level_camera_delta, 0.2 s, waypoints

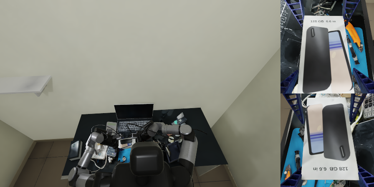R -82 1140 443, -67 73 -10, -14 1 99, 83. L -178 1136 428, 70 71 9, 14 -1 -99, 102. Camera 1313, -1 73 68, 100 2 0

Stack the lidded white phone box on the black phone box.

R500499500500500500488 L504503501500500500501
